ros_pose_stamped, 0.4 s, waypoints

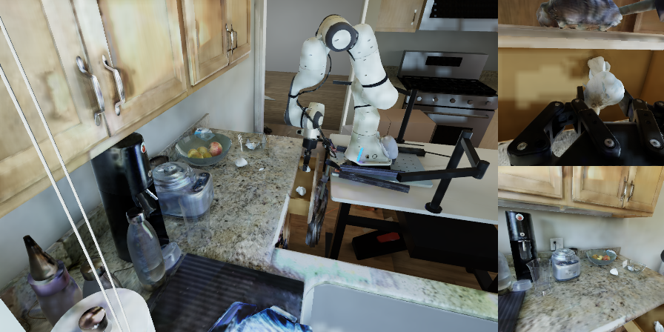R 259 27 -33, 7 27 -96, 0 96 27, 47. Camera 275 1339 751, 19 -84 -52, -98 -22 0
pose: {position: {x: 0.2586, y: 0.0270, z: -0.0334}, orientation: {x: 0.005, y: 0.990, z: 0.134, w: 0.036}}
gripper: {position: 0.0475}

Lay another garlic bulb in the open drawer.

pose: {position: {x: 0.2624, y: 0.0138, z: -0.0959}, orientation: {x: 0.003, y: 0.993, z: 0.110, w: 0.050}}
gripper: {position: 0.0071}
